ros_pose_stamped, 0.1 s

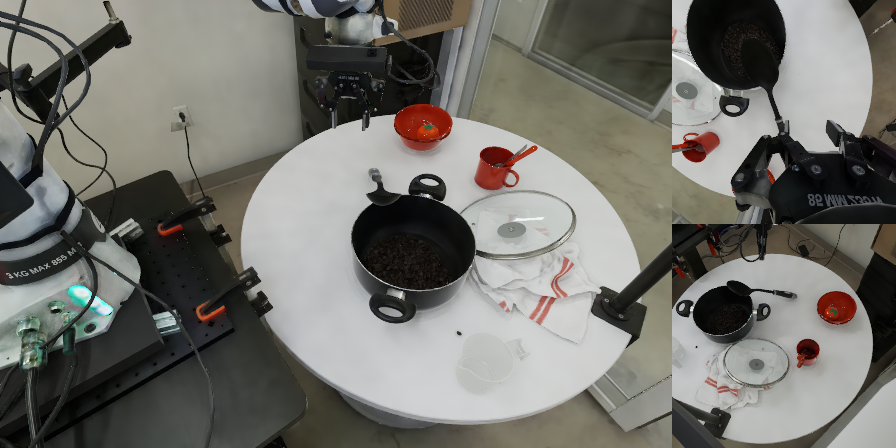R 537 79 235, -9 -10 -99, -70 71 -1, 59. Camera 141 -474 690, 36 56 -75, 82 -56 -3
pose: {position: {x: 0.5367, y: 0.0791, z: 0.2351}, orientation: {x: 0.378, y: -0.923, z: 0.032, w: 0.060}}
gripper: {position: 0.0587}

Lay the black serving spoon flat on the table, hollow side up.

pose: {position: {x: 0.6048, y: 0.0936, z: 0.1678}, orientation: {x: 0.447, y: -0.888, z: 0.051, w: 0.096}}
gripper: {position: 0.0554}
